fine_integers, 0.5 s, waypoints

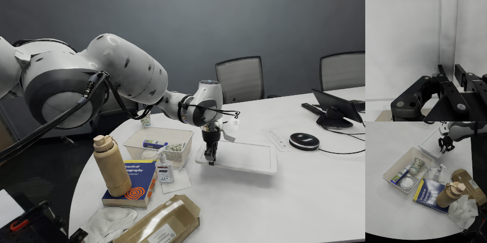R 706 -248 99, 1 0 -100, -98 -19 -1, 24. Camera 118 -541 634, 72 52 -46, 54 -84 -10
70593,-24776,9901,-24185,19871,-98,2439

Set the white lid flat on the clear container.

69971,-18783,20143,-24358,19876,113,31
